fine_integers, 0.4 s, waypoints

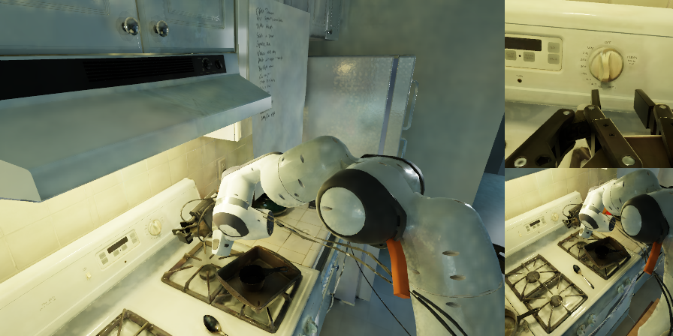R 758 -223 213, 95 7 -32, 9 -99 6, 40. Camera 175 351 763, 43 -81 -39, -88 -47 0
75813,-22278,21256,-25453,-1740,-18307,4037

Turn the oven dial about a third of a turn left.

77680,-21514,21064,-25176,-528,-19120,3985
